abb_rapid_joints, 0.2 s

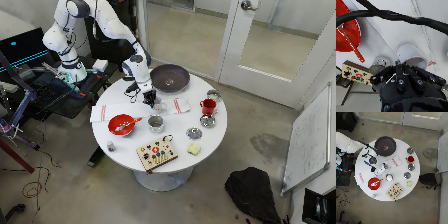R joints 12 38 -19 -113 28 162 -18, 663 -94 88, 25 -5 -97, 16 99 -1, 8. Camera 1063 -893 1061, -23 61 -76, 94 35 0
MoveAbsJ [12.4,37.7,-19.0,-112.8,28.5,161.8,-18.4], vmax, fine, tool0;
g_MoveTo 7.9;

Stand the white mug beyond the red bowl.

MoveAbsJ [16.9,28.0,-24.2,-117.6,24.2,156.7,-15.5], vmax, fine, tool0;
g_MoveTo 0.0;
